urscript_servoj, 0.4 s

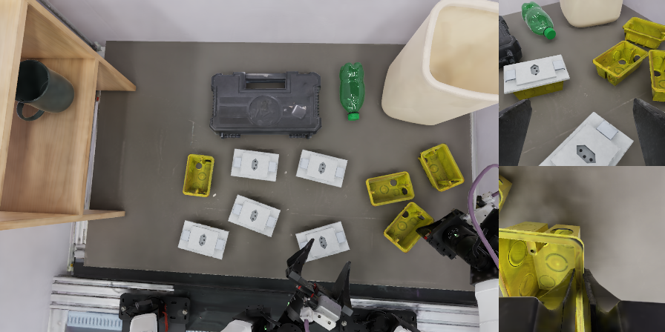R joints -29 83 51 -41 -7 14, 251 -405 64, 31 -3 -95, -63 -75 -18, 7. L joints -83 108 53 60 -53 4, 197 -140 182, 87 -49 4, -49 -87 0, 88. Camera 314 -1 861, 11 6 -99, 4 -100 -6
servoj([-0.5072, 1.4478, 0.8972, -0.7098, -0.1236, 0.2519]) # right
rq_move(236) # right
servoj([-1.4487, 1.8894, 0.9176, 1.0487, -0.9289, 0.0662]) # left
rq_move(0) # left

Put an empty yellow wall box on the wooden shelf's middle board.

servoj([-0.5119, 1.4478, 0.8940, -0.7020, -0.1427, 0.2463]) # right
rq_move(255) # right
